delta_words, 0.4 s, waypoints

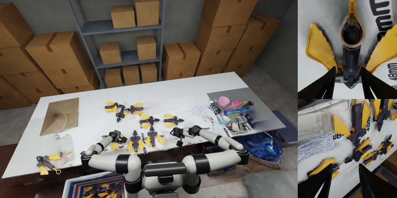R 182 1044 466, -54 80 25, -82 -57 5, 43. L -350 1182 485, -25 96 11, -32 3 -95, 42. Camera 1234, -2 77 64, 100 2 0

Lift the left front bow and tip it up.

R right 0 open 1 L down 33 near 5 ccw 1 tipright 1 close 1
